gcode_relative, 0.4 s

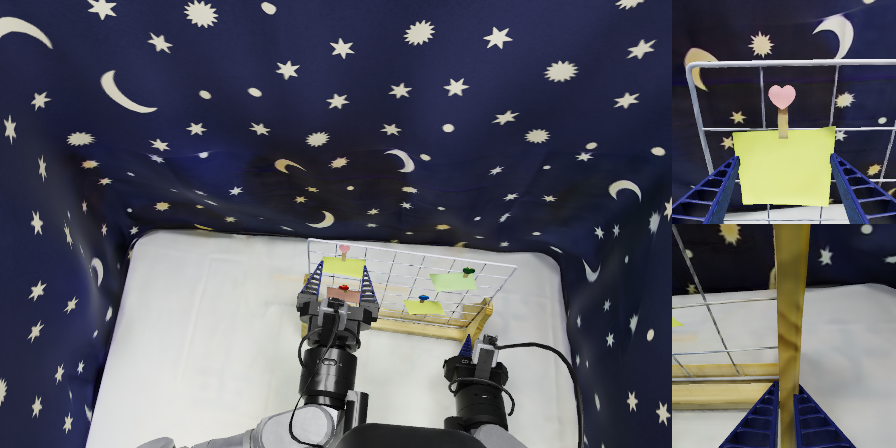R 419 -235 74, 90 -6 -43, -6 -100 1, 13. L 461 47 306, 100 -6 2, -6 -100 0, 74. Camera 75 54 1230, 45 1 -89, 7 -100 2

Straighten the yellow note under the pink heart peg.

T1 G91 G1 X0.0 Y0.0 Z0.0 A0.0 B0.0 C0.0 S8.2
T2 G91 G1 X-1.0 Y-8.8 Z1.7 A0.0 B0.0 C0.0 S63.9
